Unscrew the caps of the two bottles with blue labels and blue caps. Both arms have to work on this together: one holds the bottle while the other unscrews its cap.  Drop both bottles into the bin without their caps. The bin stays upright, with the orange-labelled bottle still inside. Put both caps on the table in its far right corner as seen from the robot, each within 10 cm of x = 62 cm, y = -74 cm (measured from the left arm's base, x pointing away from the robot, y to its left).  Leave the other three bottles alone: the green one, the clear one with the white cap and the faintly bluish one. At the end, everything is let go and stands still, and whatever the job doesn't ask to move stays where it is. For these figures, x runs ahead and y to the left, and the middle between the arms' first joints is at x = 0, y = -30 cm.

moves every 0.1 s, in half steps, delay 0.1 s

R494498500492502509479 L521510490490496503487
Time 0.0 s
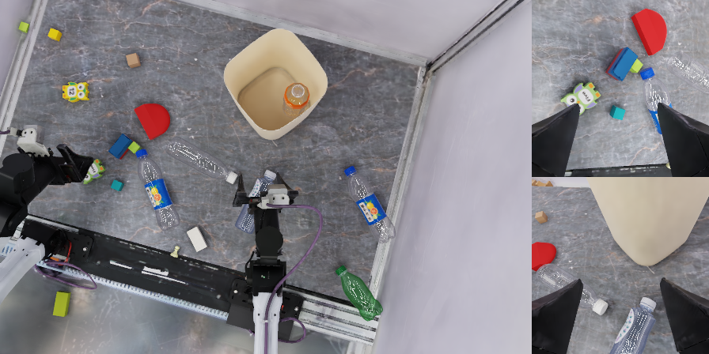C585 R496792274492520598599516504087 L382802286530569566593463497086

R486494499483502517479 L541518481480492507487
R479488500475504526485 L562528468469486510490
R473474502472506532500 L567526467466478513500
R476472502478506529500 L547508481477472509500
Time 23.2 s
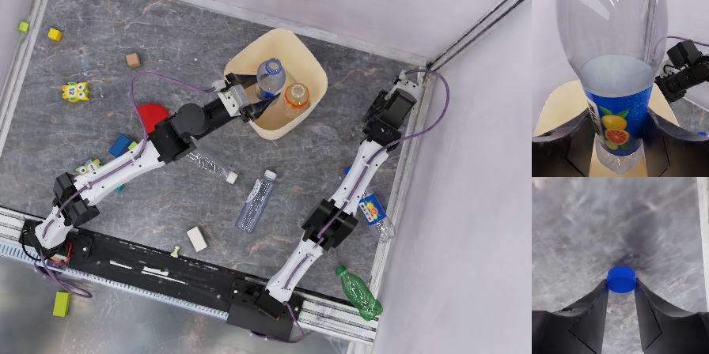C585 R580838318523585547587503451037 L506760321586492550550502413062

R505514509498506491500 L493514511501500502505
R505514509498506491500 L493518511
R504514507499506493500 L494516508
R504512505499506496500 L494510505
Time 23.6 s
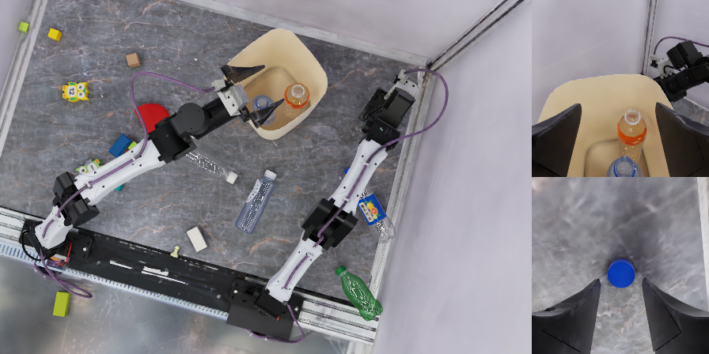C585 R580839319525585547587502450048 L505762322586492550550502414082

R506506500
R507500499 L499490496
R506496498 L499484496
R504494499 L499486496
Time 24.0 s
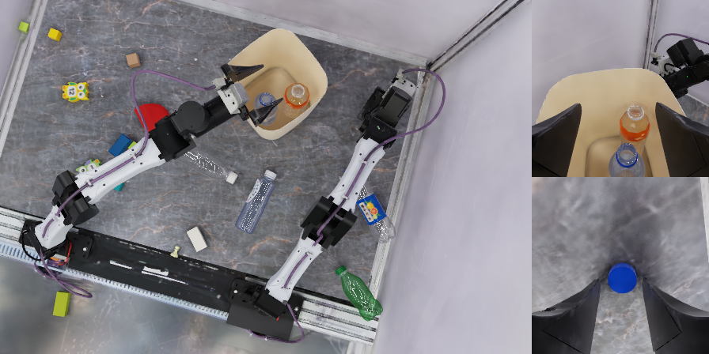C585 R580841319527585545586500448048 L505764323586493550550502414082

R503494500 L499488496
R503494500 L497488497
R503494500 L499488496
R503494500 L497488497
R503494500 L499488498
R503496500 L499488498
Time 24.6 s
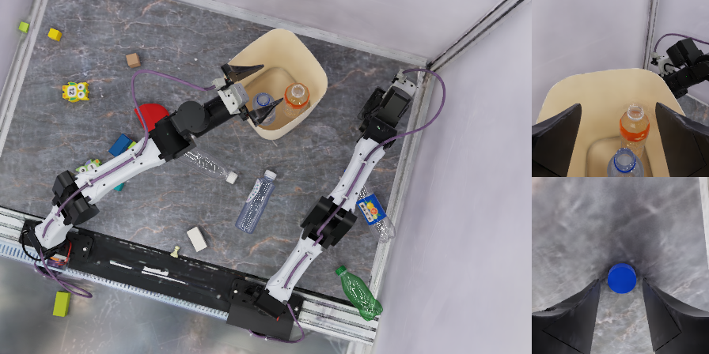C585 R580840319528585546586500448048 L505764323586493550550502413082

L499488498
L499490498
R496504498 L499490498
R496504498 L500490497
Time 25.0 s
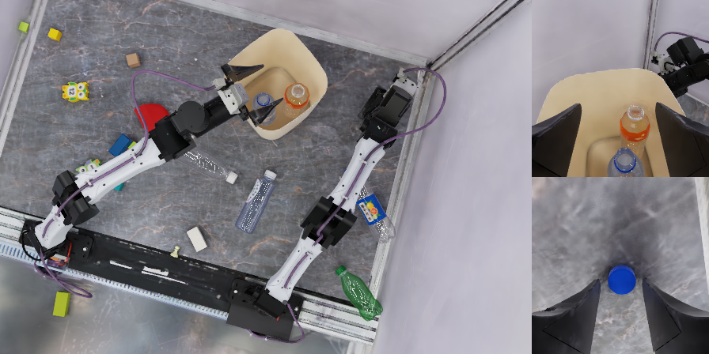C585 R580840320528584546586500448048 L505764323586493550550502413082

R497502497 L499490498
R497502497 L499490498
L499490498
L499490498
L499490498
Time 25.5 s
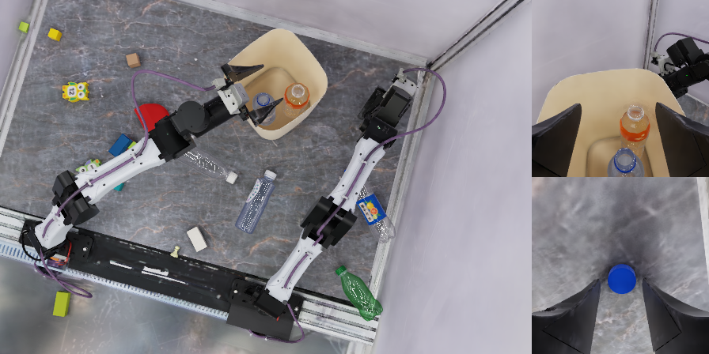C585 R580840320528584546586500448048 L505764323586493550550502413082

L499494498
L499496498
hold
hold
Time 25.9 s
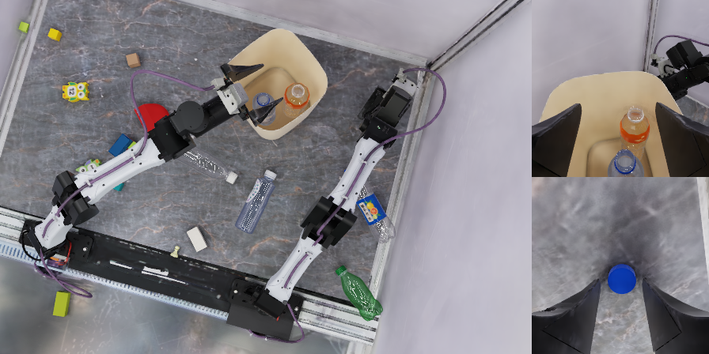C585 R580840320528584546586500448048 L505763323586492550550502414082

hold
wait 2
R495474488500498500526 L480480488500500500484
R493448480500498500526 L458458475500500500484
R489410465500498500519 L435436461501502502488
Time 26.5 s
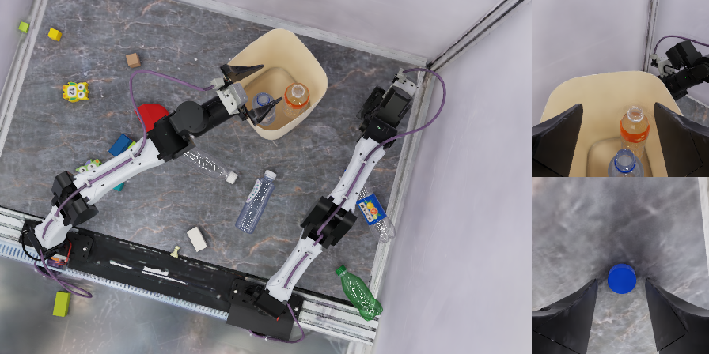C585 R580841319527585545586500448063 L504761322586492550550502413073

R488374455 L422426451504504505500
R491362442499486493500 L431460453512514514500
R494368431496472493500 L448510460516524525500
R494398416491462492500 L464564467520530539500
